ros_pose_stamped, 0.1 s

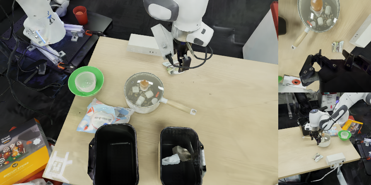R 671 28 144, 3 1 -100, -64 77 -1, 88. Camera 728 -449 765, -20 41 -89, 90 43 0
pose: {position: {x: 0.6710, y: 0.0281, z: 0.1436}, orientation: {x: -0.339, y: 0.941, z: -0.001, w: 0.015}}
gripper: {position: 0.0883}

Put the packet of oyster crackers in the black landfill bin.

pose: {position: {x: 0.6541, y: 0.0717, z: 0.1085}, orientation: {x: -0.344, y: 0.939, z: -0.002, w: 0.006}}
gripper: {position: 0.0886}
